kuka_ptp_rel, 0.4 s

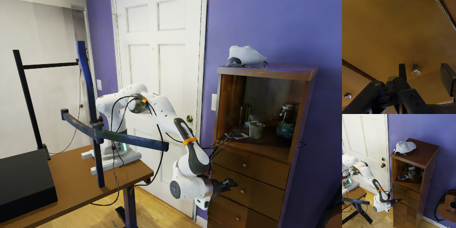R joints -77 67 -14 -71 96 105 -9, 739 263 -564, 14 94 -32, 58 19 79, 45. Camera 1202 -466 77, -75 58 -31, 61 79 0

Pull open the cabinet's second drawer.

PTP_REL {A1 -0.32, A2 2.03, A3 0.39, A4 2.11, A5 0.34, A6 0.36, A7 -0.97}
GRIP(44.1)
